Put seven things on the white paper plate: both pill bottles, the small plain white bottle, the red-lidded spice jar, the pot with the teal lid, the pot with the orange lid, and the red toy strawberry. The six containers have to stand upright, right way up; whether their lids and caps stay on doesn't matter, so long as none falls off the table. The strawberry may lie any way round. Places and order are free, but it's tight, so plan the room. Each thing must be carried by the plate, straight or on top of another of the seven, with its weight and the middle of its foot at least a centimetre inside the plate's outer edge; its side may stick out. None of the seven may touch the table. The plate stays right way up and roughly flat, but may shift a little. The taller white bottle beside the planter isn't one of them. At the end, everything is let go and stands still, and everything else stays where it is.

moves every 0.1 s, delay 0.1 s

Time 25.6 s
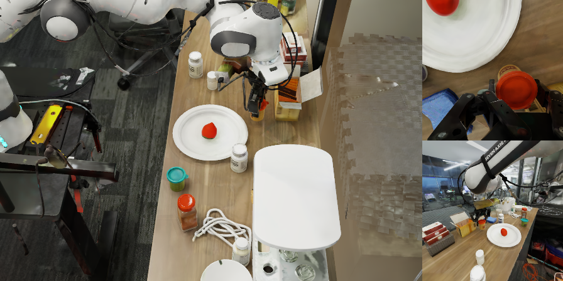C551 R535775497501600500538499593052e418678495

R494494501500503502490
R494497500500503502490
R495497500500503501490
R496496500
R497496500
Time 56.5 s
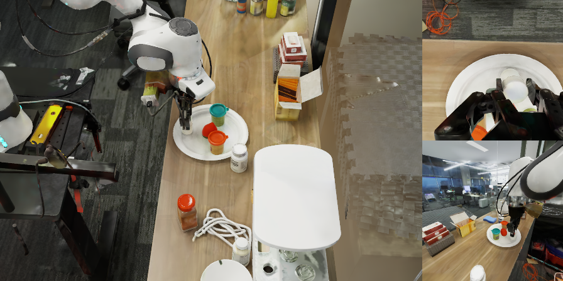C551 R482780487498600501506499600033e387645492

R508506495
R508505495
R508505495
R506505496
R504504498
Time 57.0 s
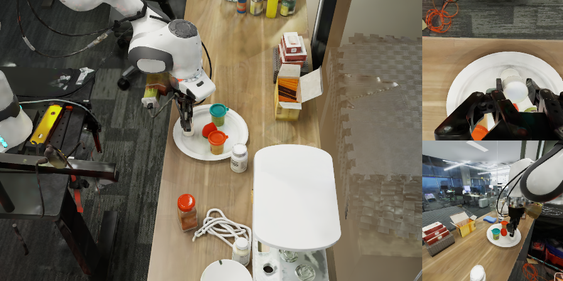C551 R483781486499600500507500600033e388645492

R502502500
R502501501
hold
hold
hold
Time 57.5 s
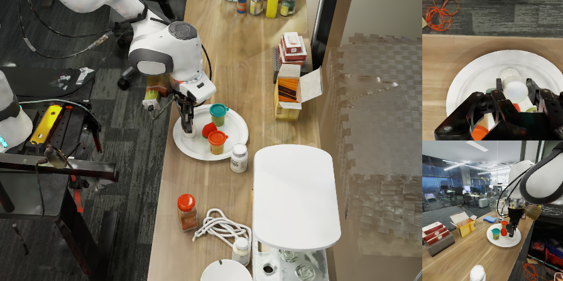C551 R483782486500600500506500600033e389646492

hold
hold
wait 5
R499501500500500500514
R499502500500500500513
R499501500500500500513
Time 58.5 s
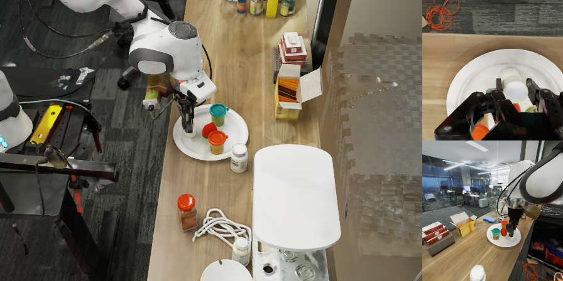C551 R484781486500600500506500600037e389646492

R499501500500500500509
R499483500
R499467500
R502450497500500500516
R503439494500500501516
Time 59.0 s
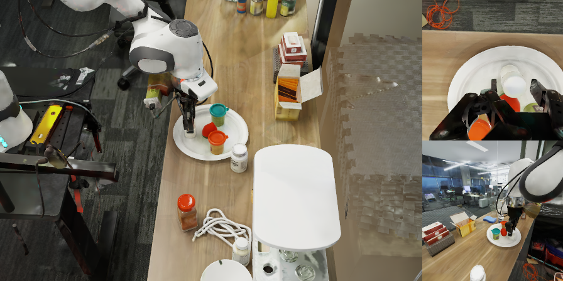C551 R485779485501600500506500600047e388645492

R510445486501500501514
R516457480501500502506
R522476474
R527489472
R532498472
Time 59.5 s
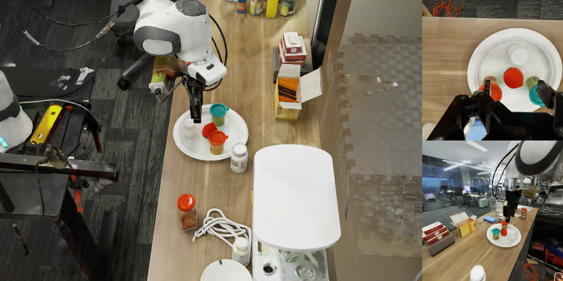C551 R492761478502600498506502600063e385644491

R535503472
R537504473502499502500
R538503473502499502500
R539501474503500502500
R539500474503500502500
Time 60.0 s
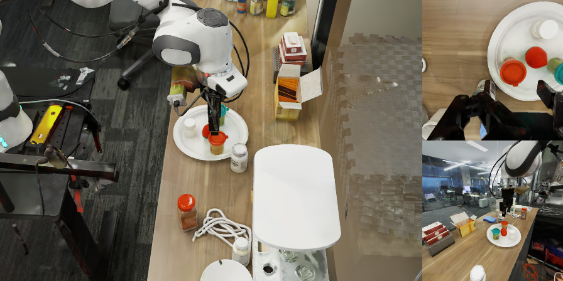C551 R503761467501600497506503600063e393649488

R529500483503500502500
R527502485504500501500
R524504488504500501500
R523504488504499501500
R517504491504499501500
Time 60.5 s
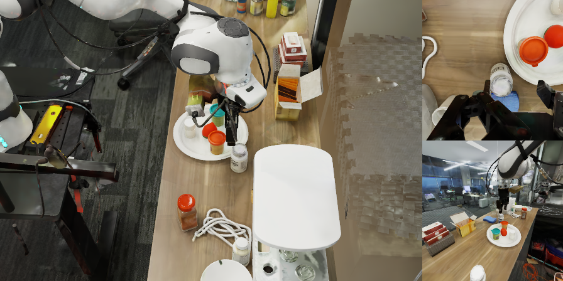C551 R514761459501600497506503600063e401657485

R513507495504500501500
R509510498504500501500
R506510500504500501500
R505510501504500501500
R504509501504500501500
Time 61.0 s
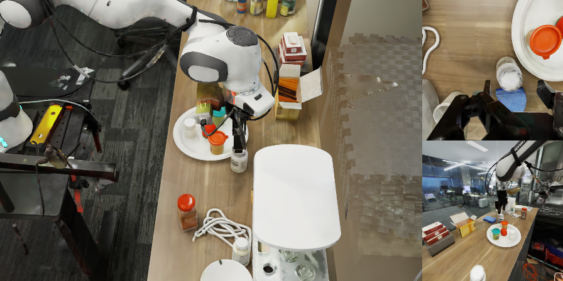C551 R517765456501600497506503600063e405661483

R504508501504500501500
R504508500504500501500
R504506501504500500500
R503504501504500500500
R502501502504500500500
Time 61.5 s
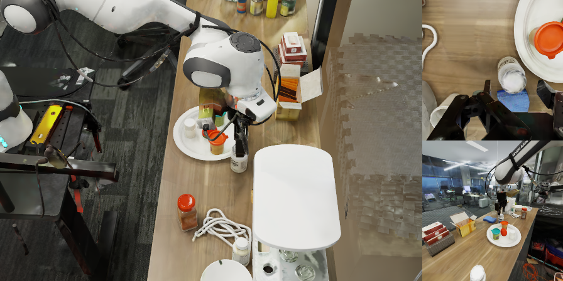C551 R518768455500600497506503600063e407664483

R502500503503500500500
R502499503503500500500
R501499503503500500500
R500499503503500500500
R499500501
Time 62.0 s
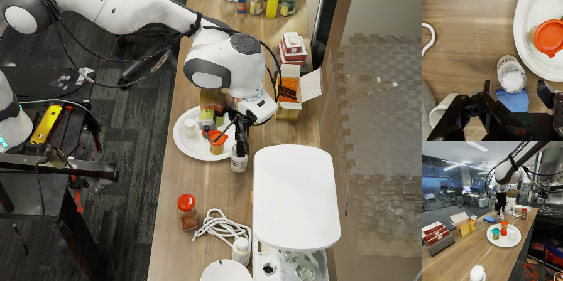C551 R519768456501600499506501600063e408664483

hold
hold
hold
hold
hold
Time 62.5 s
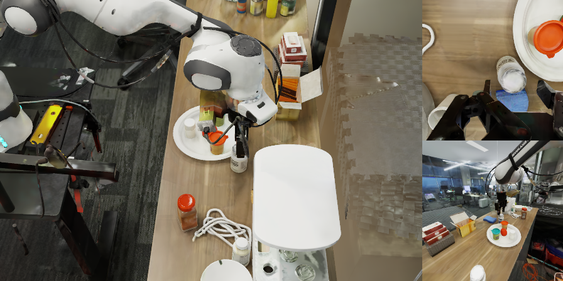C551 R519768455500600500506500600063e408665482

R503508501
R505515501
R507519500
R508519500
R508514499500500499460
R507509499500500498460
R506505499500500498460
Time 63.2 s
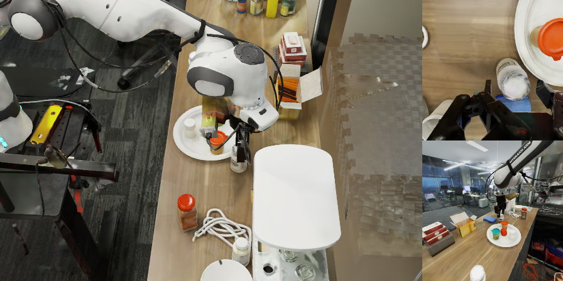C551 R519774456498600500506500600057e410668482

R505502499500500498460
R505501499500500498460
R505500499500500498460
R501495499500500498460
R497490499
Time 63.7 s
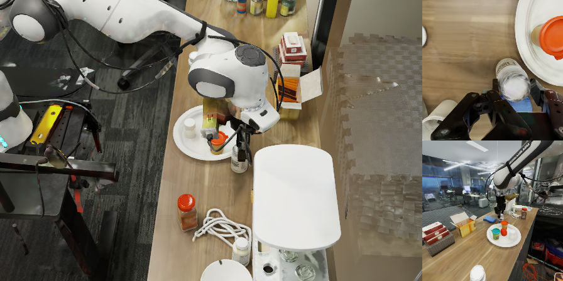C551 R520775456498600500506500600043e411669482

R498473494
R499456489
R498459490
R495469494
R494483499
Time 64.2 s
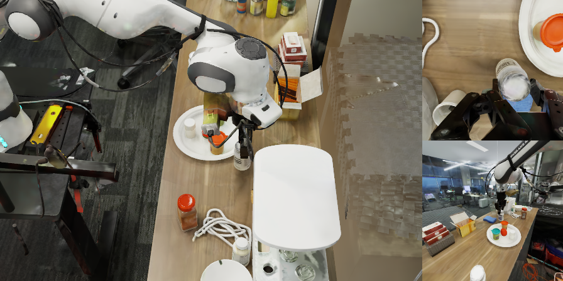C551 R521767452500600500506500600043e409667481

R493494502
R494497503
R494497503
R495497502
R495497502
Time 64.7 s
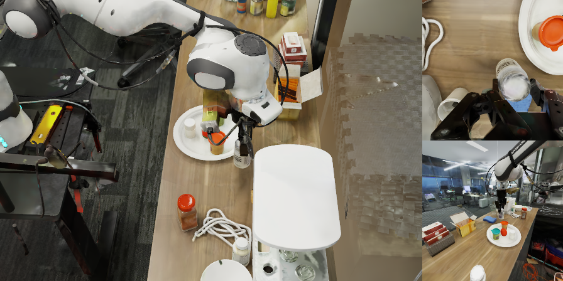C551 R521764452500600500506500600043e408666481

R495497501
R496497501
R497498501
hold
hold
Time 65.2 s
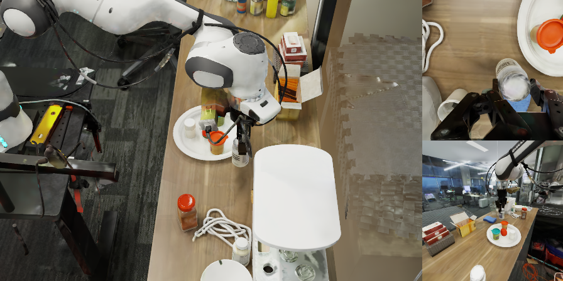C551 R520763453500600501506499600043e407665481

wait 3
R502501499
R502501499
R502501499
R502501499
R502501499
R502501499
R502501499
R502501499
R502501499
R496486502
R489471504
R477467508
R463467513
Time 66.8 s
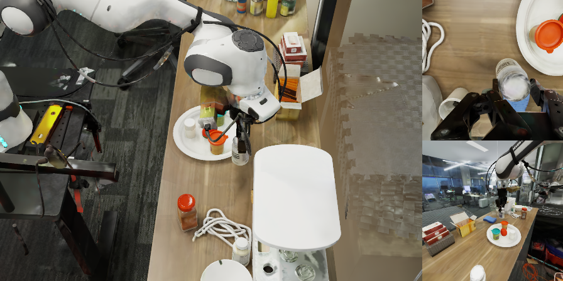C551 R519761453501600500506500600043e406663481

R451474517
R445480518
R443484519
R444486518
R444487518
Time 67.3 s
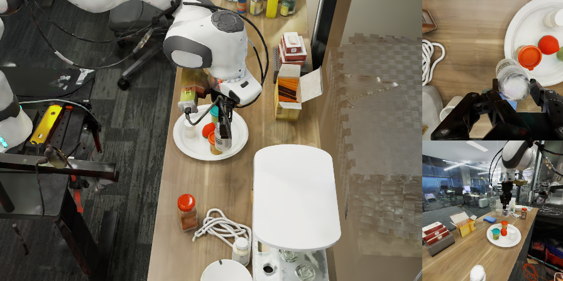C551 R505752459499600501505499600043e393650485

R444487518
R449496520
R453504523498502499490
R468519524498502499490
R481530523498502499490
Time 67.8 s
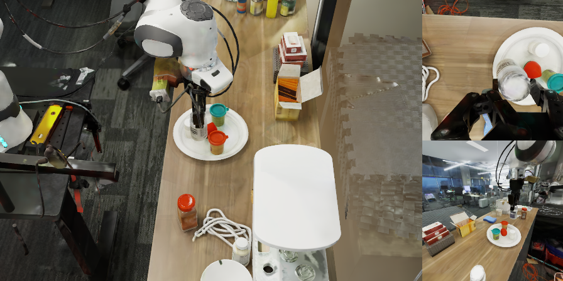C551 R491751465499600502504498600043e382642488

R494535519
R501535515
R505530510
R507526507
R507522504
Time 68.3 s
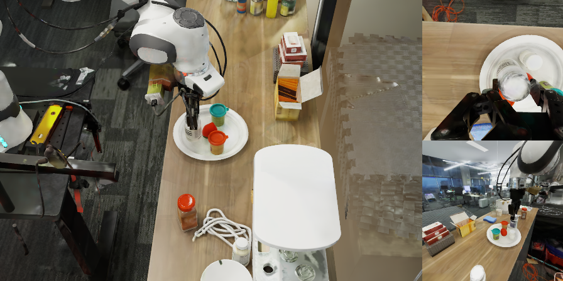C551 R488762473500600502505498600043e383642489

R507518503
R506515502
R506512502
R505511501
R505511501
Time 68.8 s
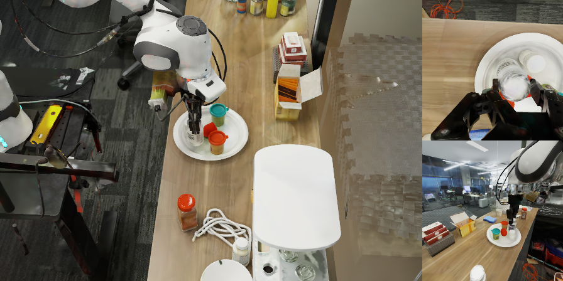C551 R489768475500600502505498600043e386644489

R504511500
R504511500
R504508500
R503505499
R503503499
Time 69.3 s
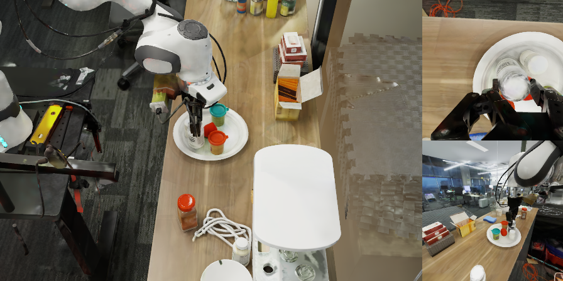C551 R489772475500600502505498600043e388646489

R503502499
R503502499
R503502499
R503502499
R502501500
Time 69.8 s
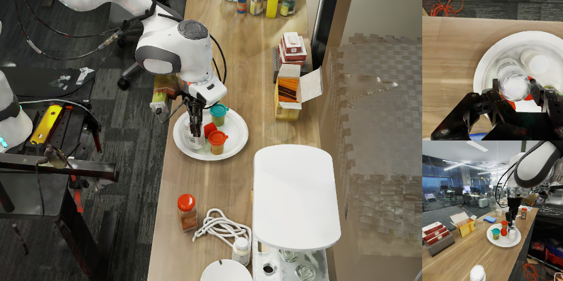C551 R490772475500600501505499600043e388646489

hold
hold
hold
hold
R501501500500500500514
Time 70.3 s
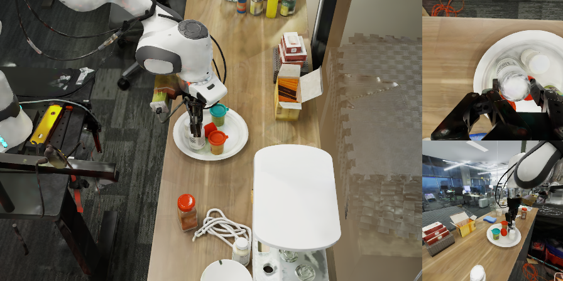C551 R490772475500600500506500600043e389646489

R501502500500500500513
R501501500500500500513
R501501500500500500509
R500484501
R500468502
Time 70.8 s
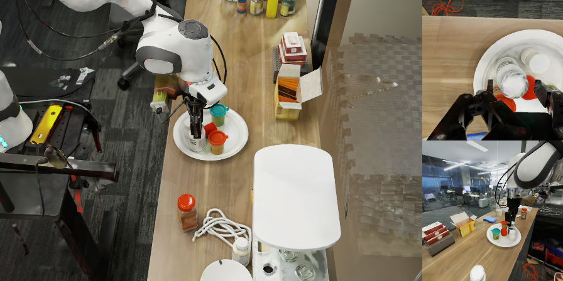C551 R490772475500600500506500600056e388646489

R498460512500500501507
R493457522500500502507
R490467534500500502505
R488478542
R487489545
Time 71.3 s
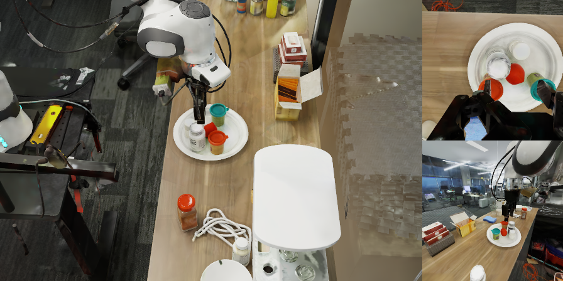C551 R493761481502600500506500600063e385643491

R486496544
R484498543
R484498541
R484498541
R485497541
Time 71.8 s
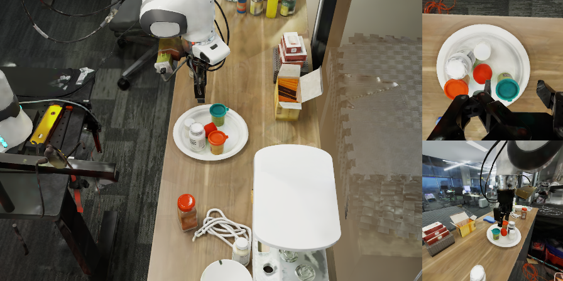C551 R493760501502600500506500600062e384643496

R485497541
R485498540
R486498540
R486499540
R488499540
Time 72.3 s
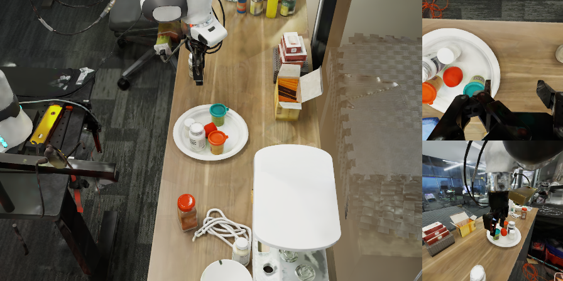C551 R492760517502600500506500600062e384643500

R489500540
R491501540
R493501540
R494502540
R495502540
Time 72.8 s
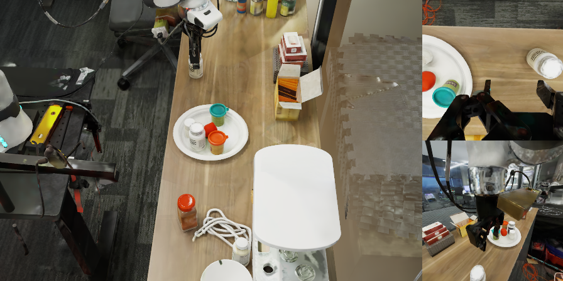C551 R489760534502600501506499600062e384643503

R496502527
R496503523499500503500
R497505520499500503500
R497506519499500503500
R496505515499500503500
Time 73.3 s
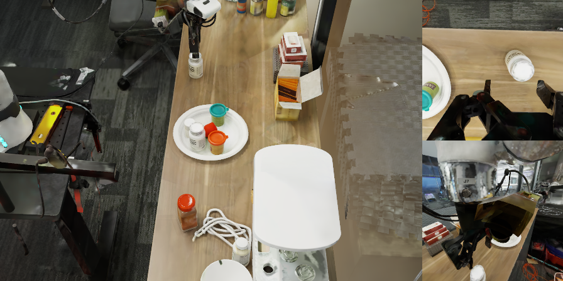C551 R489761546503600501506499600062e386645507

R497508510499500503500
R497510505499500503500
R497511502
R498511502
R498510502
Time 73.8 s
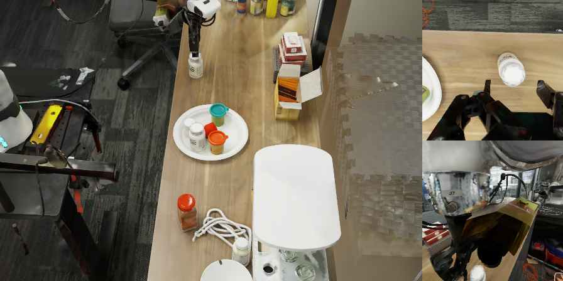C551 R488764550501600500506499600062e388646508

R499510503
R499509504
R500508503
R500505502
R500503501
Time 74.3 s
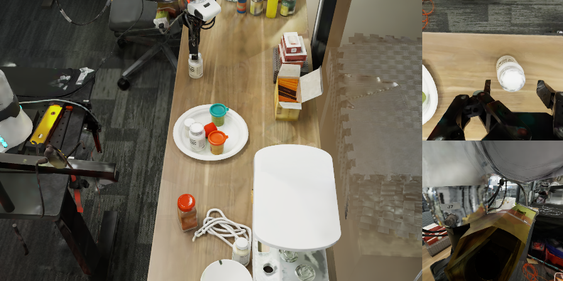C551 R488768551500600500506500600062e390647509

hold
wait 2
R502509501
R504516502
R506519502
R506519502
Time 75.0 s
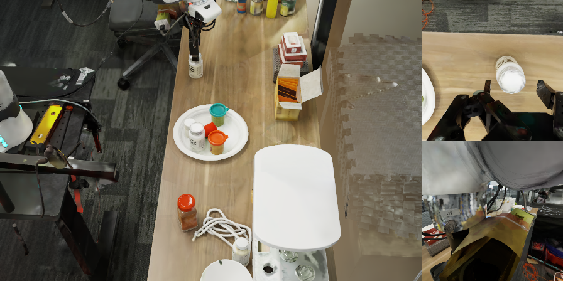C551 R488771551500600500506500600062e392649509

R505514501500500500460
R504509501500500500460
R503505500500500500460
R502502499500500499460
R501500499500500499460
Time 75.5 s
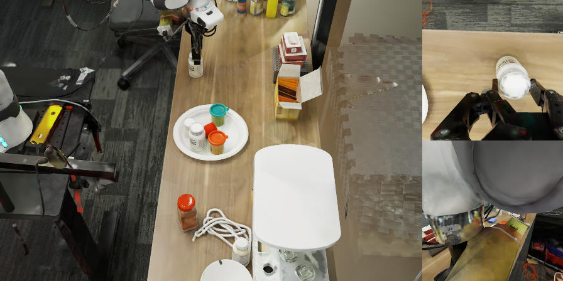C551 R490775552500600500506500600042e394651510

R500501499500500500460
R496495496500500500460
R492490492500500500460
R491473484
R491456475
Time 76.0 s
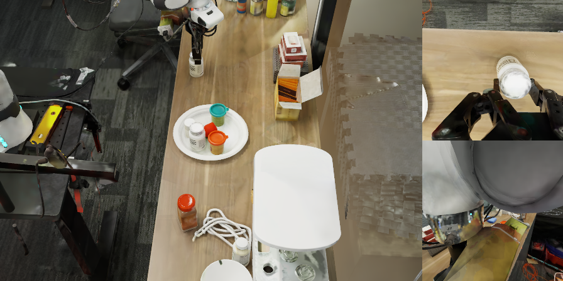C551 R490774552500600500506500600040e393650510

R489459475
R487468479
R485482486
R484492491500498503490
R485497493500498503490
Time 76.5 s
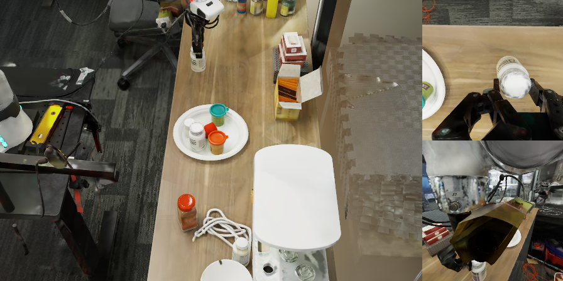C551 R491764547502600500508500600040e389647508

R486496494500498503490
R489495495
R493494496
R496495497
R499498499
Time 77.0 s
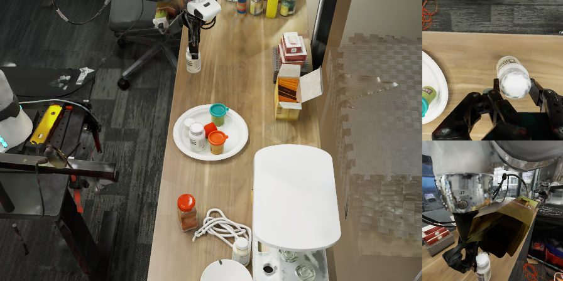C551 R487764546500600499506501600040e388646507

hold
R501502501
R502502501
R502502501
R502501501
R502501501
R502501501
R502501501
R502501501
R502501501
R502501501
R502501501
R502501501
R502501501
R502501501
R502500501
R502500501
hold
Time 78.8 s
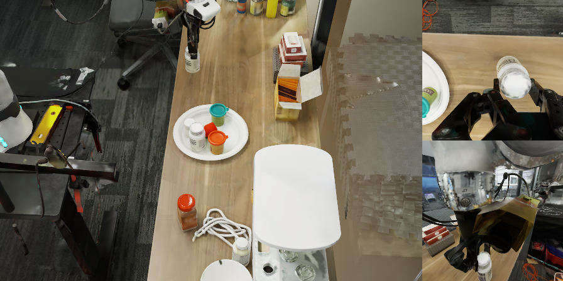C551 R487764545500600500506501600040e387645507

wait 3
R501491490
R501482481
R501482468
R498483459
R495486453
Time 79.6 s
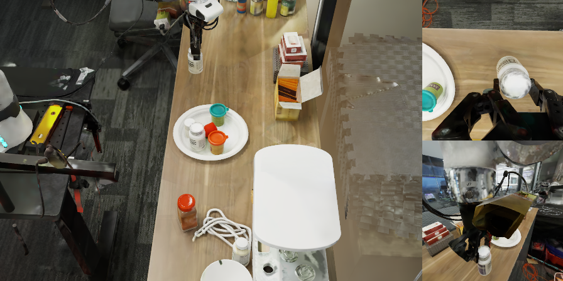C551 R490761539501600500507500600040e387645505

R493490452
R490493452
R488494453
R488493454
R488493455
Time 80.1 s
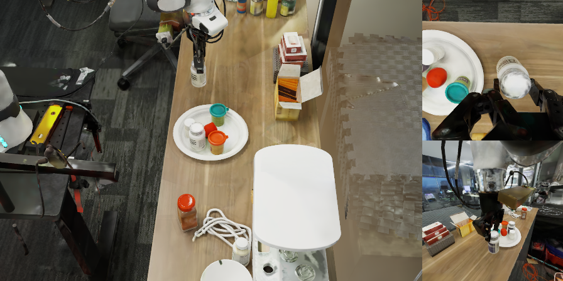C551 R492759523501600500507500600040e385644501

R489493455
R489495455
R491501457
R492507458
R494516466
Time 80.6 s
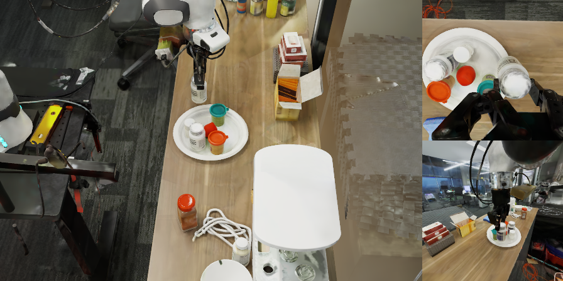C551 R492760504500600499507501600040e385643497

R497521475
R500523484
R501524491
R502521494
R501518495
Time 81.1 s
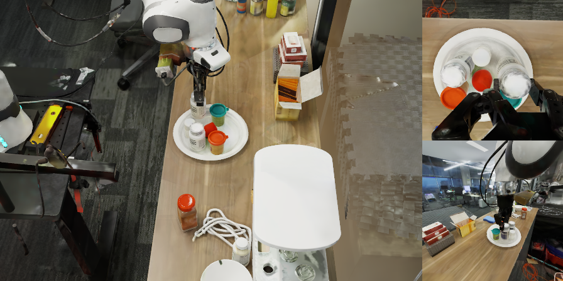C551 R492766498499600500507501600040e387645495

R501514495
R501510495
R500509495
R500509496
R500509497
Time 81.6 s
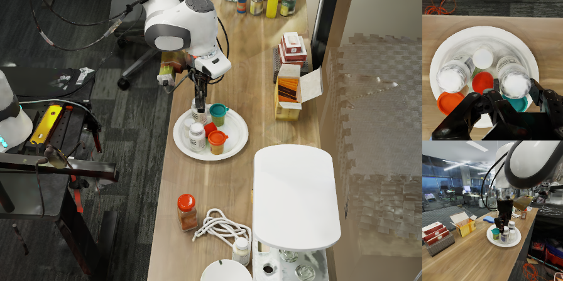C551 R493771496499600500507500600040e390646495

R500509498
R499506498
R499504498
R499501498
R499500498
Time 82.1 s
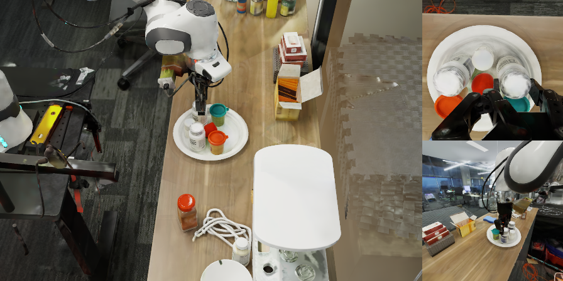C551 R493774496499600500507500600040e391647495

R499500498
R499500498
R498500498
R497501499
R497500500
R497499501
